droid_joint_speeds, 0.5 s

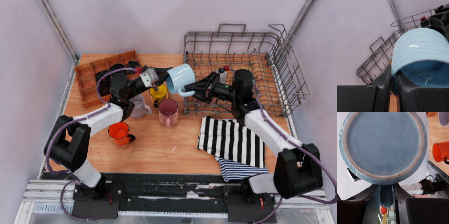R joints 17 78 52 17 -48 91, 314 -52 296, 41 90 -11, -17 -4 -99, 16. L joints -25 93 54 58 38 14, 387 13 310, 41 -88 25, -77 -48 -41, 7. Camera -166 -1 948, 50 3 -86, 2 -100 -2

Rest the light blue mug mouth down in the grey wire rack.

[0.00, 0.00, 0.00, -0.01, 0.00, 0.01, 1.00, 0.00, 0.00, 0.00, 0.00, 0.00, 0.00, 1.00]
